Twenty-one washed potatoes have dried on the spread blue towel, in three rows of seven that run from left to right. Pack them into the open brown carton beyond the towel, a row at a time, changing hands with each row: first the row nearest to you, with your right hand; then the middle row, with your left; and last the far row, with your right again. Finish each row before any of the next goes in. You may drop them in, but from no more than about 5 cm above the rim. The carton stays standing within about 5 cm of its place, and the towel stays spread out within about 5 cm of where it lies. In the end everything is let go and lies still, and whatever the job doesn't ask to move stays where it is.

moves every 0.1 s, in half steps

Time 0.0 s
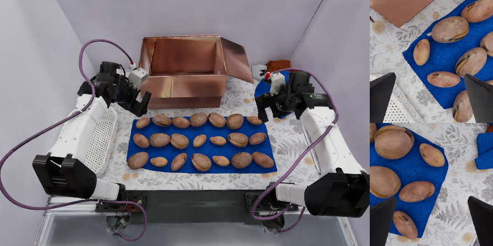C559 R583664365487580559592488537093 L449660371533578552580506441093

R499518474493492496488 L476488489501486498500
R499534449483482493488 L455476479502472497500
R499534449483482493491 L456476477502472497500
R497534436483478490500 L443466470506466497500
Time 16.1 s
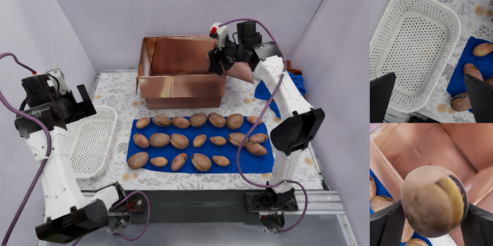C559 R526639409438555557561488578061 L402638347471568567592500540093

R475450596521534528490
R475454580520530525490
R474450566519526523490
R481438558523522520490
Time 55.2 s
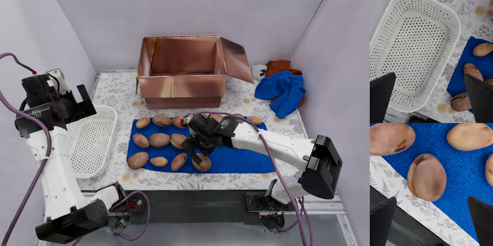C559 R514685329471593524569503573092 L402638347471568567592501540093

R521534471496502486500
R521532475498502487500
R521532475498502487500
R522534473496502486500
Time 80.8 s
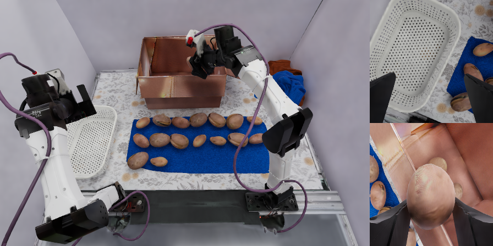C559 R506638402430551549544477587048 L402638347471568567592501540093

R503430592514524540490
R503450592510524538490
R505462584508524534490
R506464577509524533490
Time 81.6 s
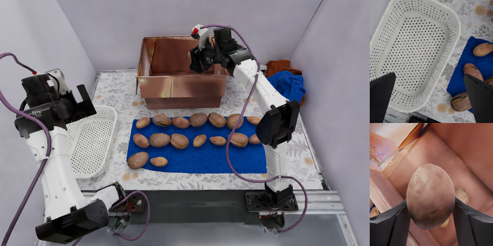C559 R506645416432546557562496578048 L402638347471568567592501540093

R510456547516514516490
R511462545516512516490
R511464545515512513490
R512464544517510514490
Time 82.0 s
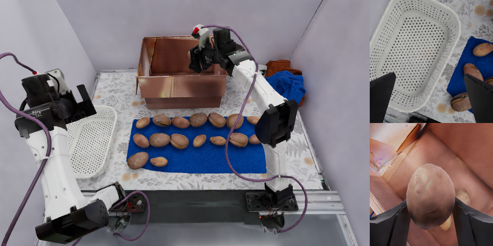C559 R506647418433545559565499576048 L402638347471568567592501540093

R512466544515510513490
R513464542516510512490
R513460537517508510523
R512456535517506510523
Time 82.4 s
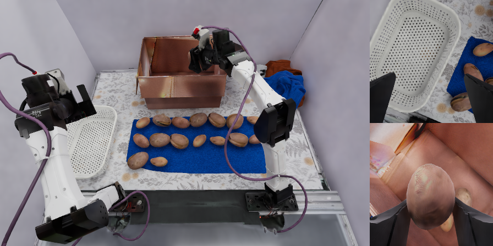C559 R506649419434545559567501574058 L402638347471568567592501540093

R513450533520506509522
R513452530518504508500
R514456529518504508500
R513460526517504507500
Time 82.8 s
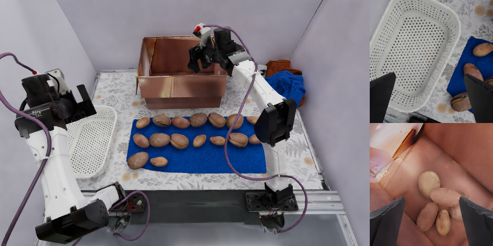C559 R507647422434542562568500573070 L402638347471568567592501540093

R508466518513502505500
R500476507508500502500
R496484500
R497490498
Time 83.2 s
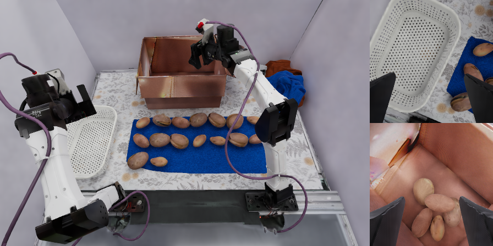C559 R508643424433537565569498572070 L402638347471568567592501540093

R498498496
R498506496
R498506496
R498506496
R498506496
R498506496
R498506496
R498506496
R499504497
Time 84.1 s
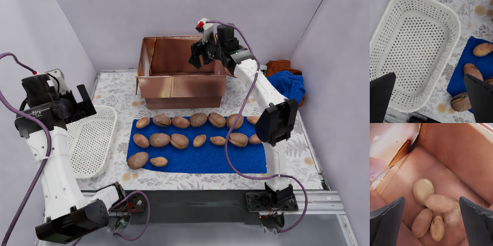C559 R508642424433537565569498572070 L402638347471568567592501540093

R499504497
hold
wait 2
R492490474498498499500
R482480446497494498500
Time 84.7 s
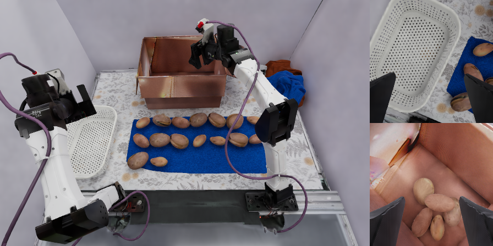C559 R508643423433538564569498573070 L402638347471568567592501540093

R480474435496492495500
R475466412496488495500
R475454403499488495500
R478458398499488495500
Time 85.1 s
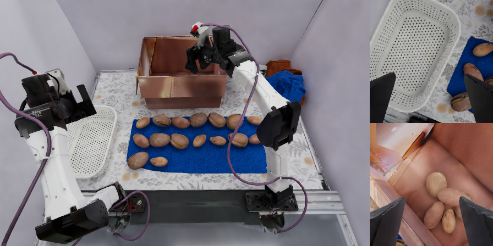C559 R503641413431542559564498577070 L402638347471568567592501540093

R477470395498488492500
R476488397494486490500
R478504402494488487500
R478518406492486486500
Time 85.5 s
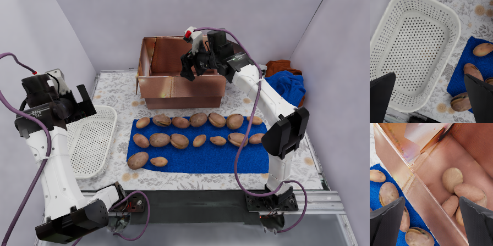C559 R498638399428546553558497581070 L402638347471568567592501540093

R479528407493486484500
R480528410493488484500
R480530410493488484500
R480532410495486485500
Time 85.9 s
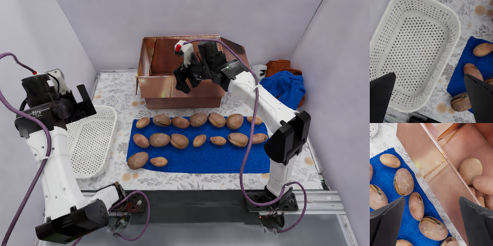C559 R493643388428552546552497585070 L402638347471568567592501540093

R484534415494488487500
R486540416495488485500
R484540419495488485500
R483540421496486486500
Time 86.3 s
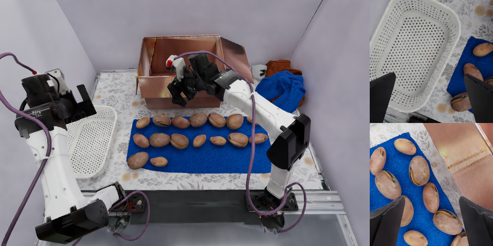C559 R488651375429560537544497590070 L402638347471568567592501540093

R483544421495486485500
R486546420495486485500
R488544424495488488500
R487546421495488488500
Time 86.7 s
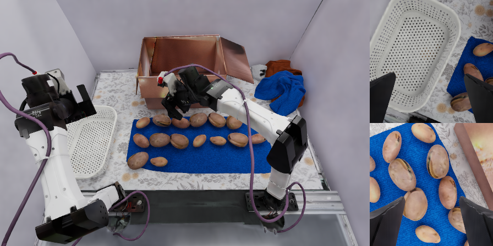C559 R483659364431567529536498593070 L402638347471568567592501540093

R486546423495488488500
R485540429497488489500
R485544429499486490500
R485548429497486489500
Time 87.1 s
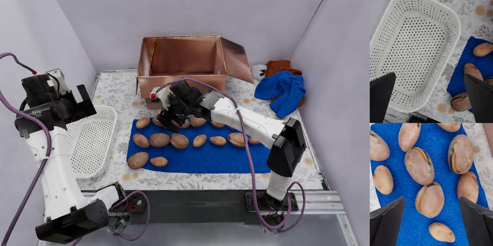C559 R480668353434572521529499596070 L402638347471568567592501540093

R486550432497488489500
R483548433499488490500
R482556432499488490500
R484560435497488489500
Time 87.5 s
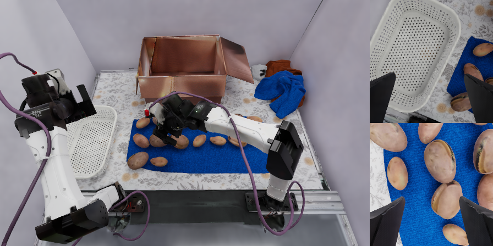C559 R477674342437576514521499598070 L402638347471568567592501540093

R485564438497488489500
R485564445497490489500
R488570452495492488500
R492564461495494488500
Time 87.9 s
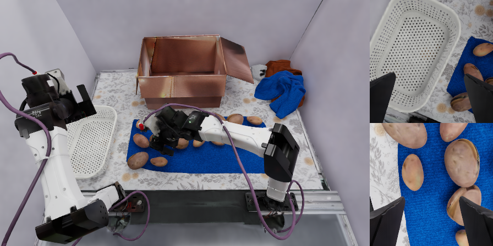C559 R473680334439579509514499599070 L402638347471568567592501540093

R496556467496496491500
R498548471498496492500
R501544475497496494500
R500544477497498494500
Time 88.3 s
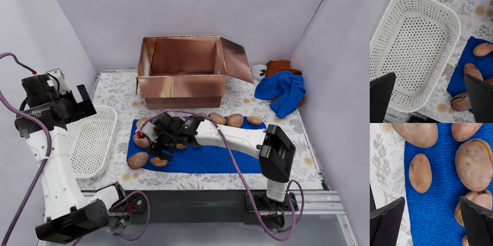C559 R472684330440580507511499599070 L402638347471568567592501540093

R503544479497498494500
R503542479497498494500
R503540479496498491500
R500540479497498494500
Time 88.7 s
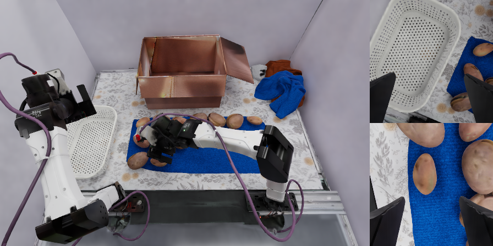C559 R471687328441581506509500600070 L402638347471568567592501540093

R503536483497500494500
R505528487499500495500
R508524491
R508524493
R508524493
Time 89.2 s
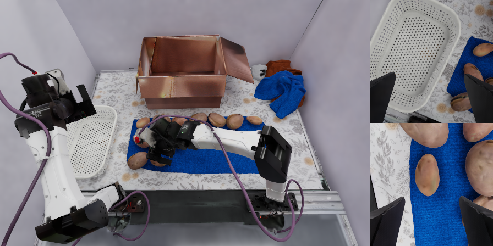C559 R471688327442581505508500600070 L402638347471568567592501540093

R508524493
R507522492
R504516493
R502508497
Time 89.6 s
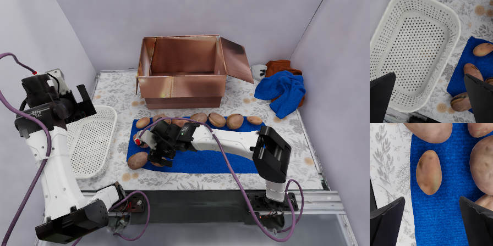C559 R472690326444582505508500600070 L402638347471568567592501540093

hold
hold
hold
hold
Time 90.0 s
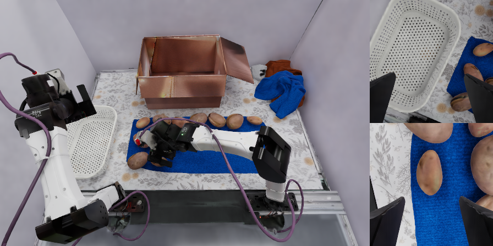C559 R472691326444582505509500600070 L402638347471568567592501540093

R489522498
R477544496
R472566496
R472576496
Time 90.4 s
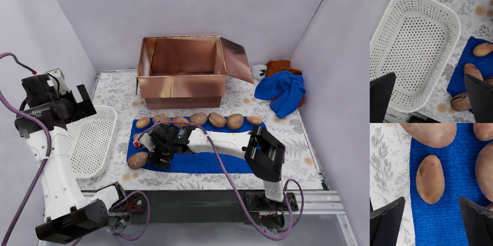C559 R469698326445583504509501600070 L402638347471568567592501540093

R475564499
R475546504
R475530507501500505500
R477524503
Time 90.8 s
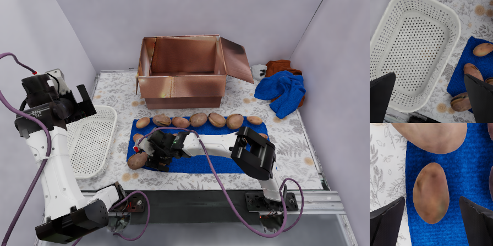C559 R467706326445583504509501600070 L402638347471568567592501540093

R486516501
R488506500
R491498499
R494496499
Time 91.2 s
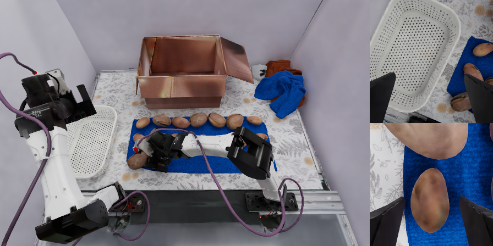C559 R466708326444583504509501600070 L402638347471568567592501540093

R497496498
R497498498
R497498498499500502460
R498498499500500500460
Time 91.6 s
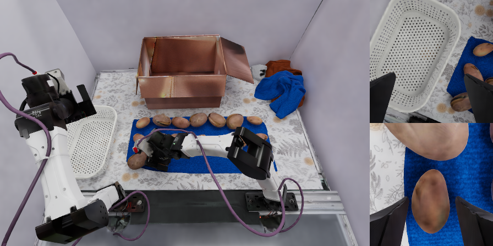C559 R466708326444583504509501600051 L402638347471568567592501540093

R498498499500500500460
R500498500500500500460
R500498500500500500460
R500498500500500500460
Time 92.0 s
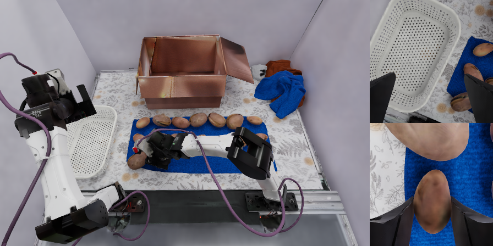C559 R465708326444583504509501600042 L402638347471568567592501540093

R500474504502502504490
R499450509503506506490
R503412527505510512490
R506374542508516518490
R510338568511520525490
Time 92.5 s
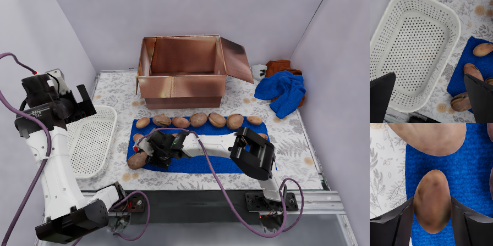C559 R467704326444583506512501599042 L402638347471568567592501540093

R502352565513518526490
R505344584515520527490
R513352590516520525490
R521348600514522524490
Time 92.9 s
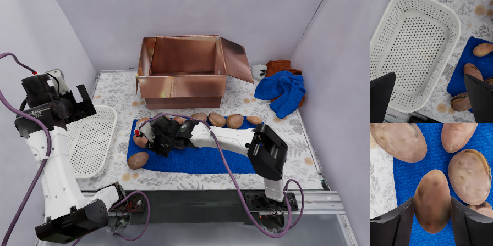C559 R468688336437577515520498598042 L402638347471568567592501540093

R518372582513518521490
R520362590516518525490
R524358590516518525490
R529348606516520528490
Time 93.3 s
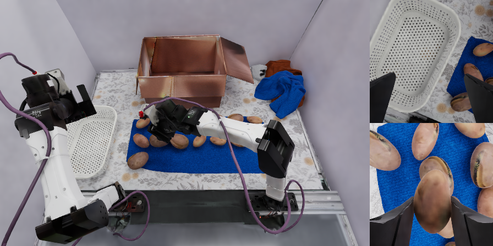C559 R470676349434571524530495595042 L402638347471568567592501540093

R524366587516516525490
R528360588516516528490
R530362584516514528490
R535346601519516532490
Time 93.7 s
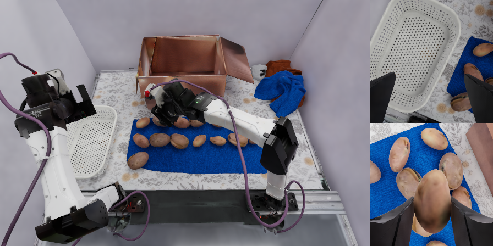C559 R474664362431564534539493592042 L402638347471568567592501540093

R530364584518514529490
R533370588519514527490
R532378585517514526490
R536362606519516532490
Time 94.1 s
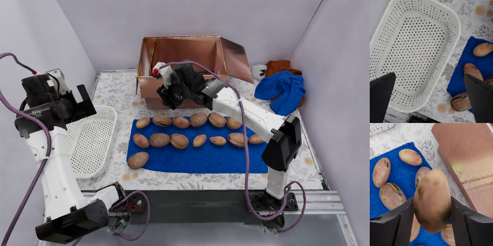C559 R478649375429554544548491588042 L402638347471568567592501540093

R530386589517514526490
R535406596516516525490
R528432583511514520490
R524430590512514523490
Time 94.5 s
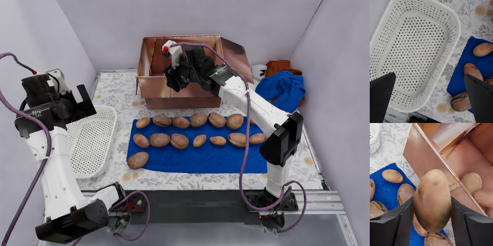C559 R483639388429546553556491582042 L402638347471568567592501540093

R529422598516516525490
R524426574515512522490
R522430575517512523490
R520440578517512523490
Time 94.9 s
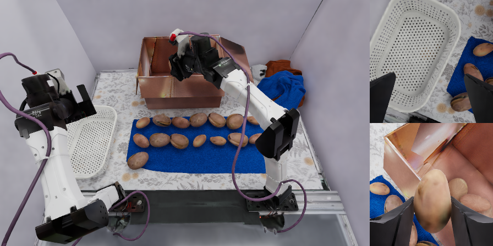C559 R487636399431540560563493577042 L402638347471568567592501540093

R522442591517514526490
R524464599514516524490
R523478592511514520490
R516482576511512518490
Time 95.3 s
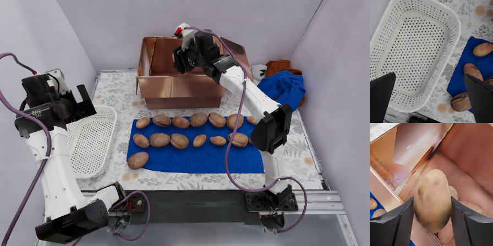C559 R489638410433536565569496573042 L402638347471568567592501540093

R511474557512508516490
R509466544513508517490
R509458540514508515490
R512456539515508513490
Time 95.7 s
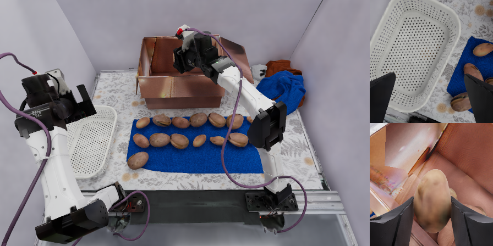C559 R489643415434535566571499571042 L402638347471568567592501540093

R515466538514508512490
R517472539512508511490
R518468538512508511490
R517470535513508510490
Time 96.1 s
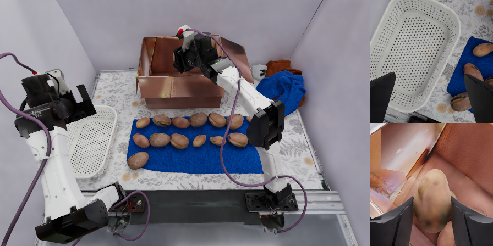C559 R489644418434534567572500570042 L402638347471568567592501540093

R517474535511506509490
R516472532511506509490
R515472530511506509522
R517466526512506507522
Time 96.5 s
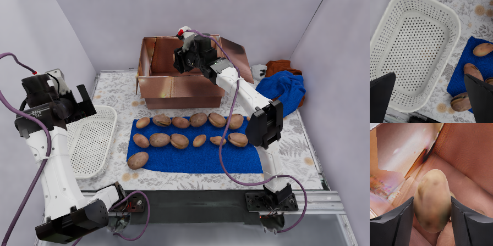C559 R489646419435534568572501569052 L402638347471568567592501540093

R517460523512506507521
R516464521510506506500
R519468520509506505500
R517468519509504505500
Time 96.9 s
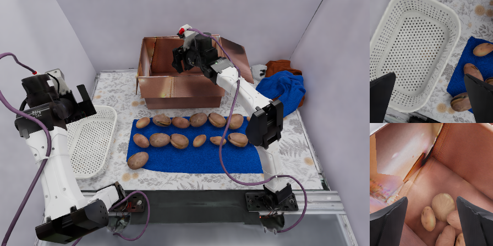C559 R490644421435531569573500568063 L402638347471568567592501540093

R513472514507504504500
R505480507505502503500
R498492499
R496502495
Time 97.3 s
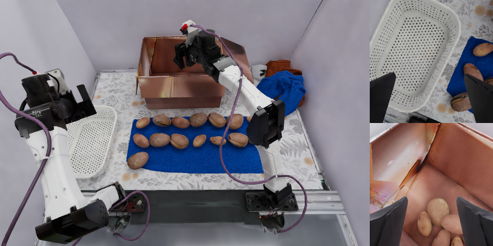C559 R492641423436528571574500567063 L402638347471568567592501540093

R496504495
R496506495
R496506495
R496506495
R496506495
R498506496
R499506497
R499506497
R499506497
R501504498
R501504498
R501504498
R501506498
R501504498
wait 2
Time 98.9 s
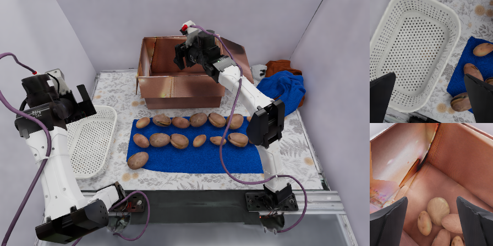C559 R492642423436528571574500567063 L402638347471568567592501540093

hold
R490488473499490497530
R478478446500480493530
R473474434501476491521
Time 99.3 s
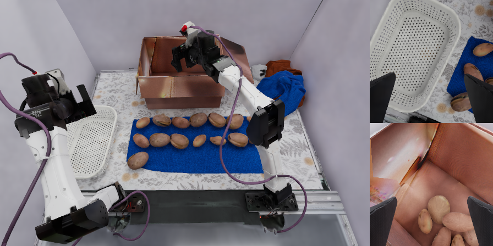C559 R491643421435531570573500568092 L402638347471568567592501540093

R464464410502468489500
R458454397504462489500
R459452394505460487500
R459464391505456487500
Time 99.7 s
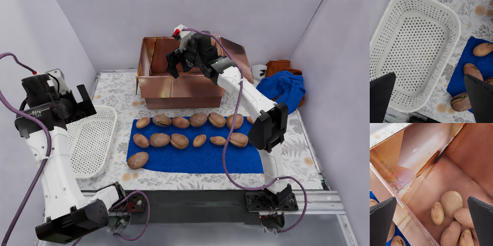C559 R485639409428534560563497578092 L402638347471568567592501540093

R459482391503456483500
R463492400503458483500
R461504399503456483500
R462508397503456483500
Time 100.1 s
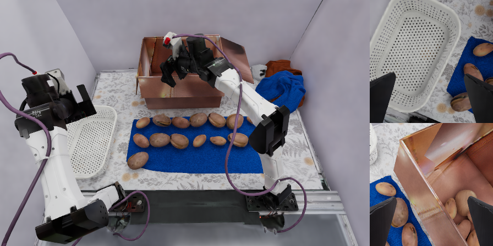C559 R479640397421540547548493587092 L402638347471568567592501540093

R467508405503458483500
R465510404504456484500
R465514404504456484500
R468512408505458487500
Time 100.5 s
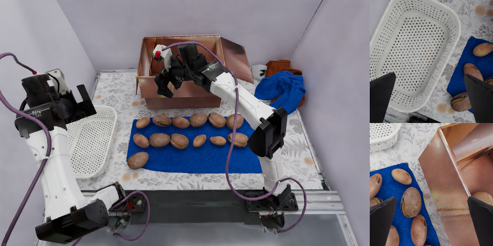C559 R473645386418547533532489594092 L402638347471568567592501540093

R469522406503456486500
R469526406503456486500
R470526411503458488500
R470532411501456487500
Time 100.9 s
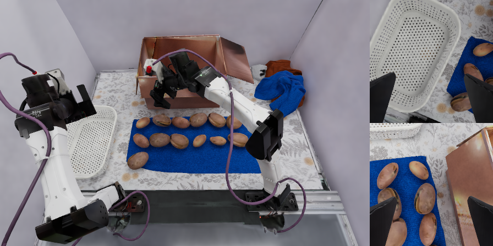C559 R468650375417553519514487598092 L402638347471568567592501540093

R468542410501456487500
R471548414499456486500
R468560415499456486500
R466574414497456485500
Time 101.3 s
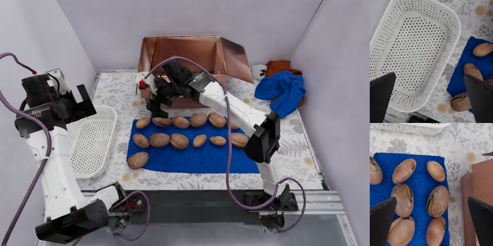C559 R463653364418557507497484599092 L402638347471568567592501540093

R468582419496458484500
R467592417495456481500
R470594416493456480500
R473588418494458483500
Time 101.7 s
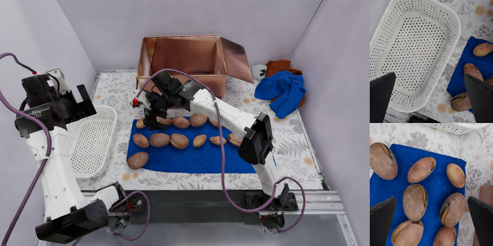C559 R459662355422563495481485597092 L402638347471568567592501540093

R473580418495456485500
R473572418497456489500
R475568419497458489500
R474568421497458489500
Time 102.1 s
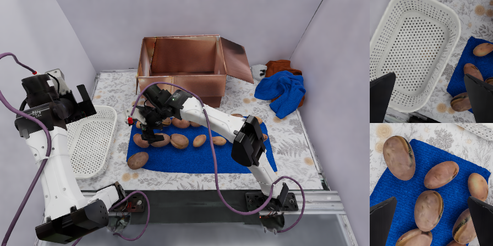C559 R454674344430569481462487592092 L402638347471568567592501540093

R477564424496460491500
R479556432495464493500
R485540445496470495500
R486528453495474497500
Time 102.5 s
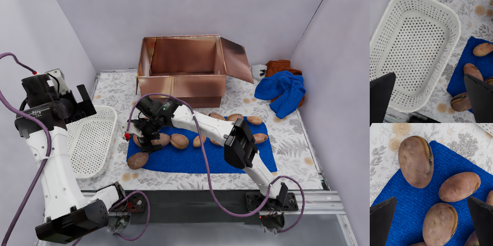C559 R452683336437573473450489586092 L402638347471568567592501540093

R487522458496476500500
R488520461494478499500
R491522460494480499500
R491522463492482498500
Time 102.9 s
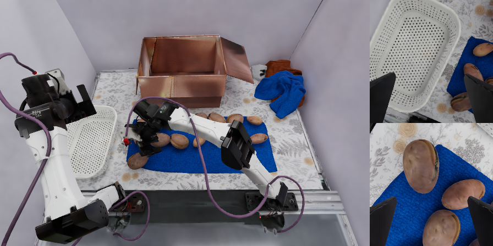C559 R450685333439574470445488582092 L402638347471568567592501540093

R493520464492484498500
R493520464491484499500
R492520466491484499500
R493518468491484499500
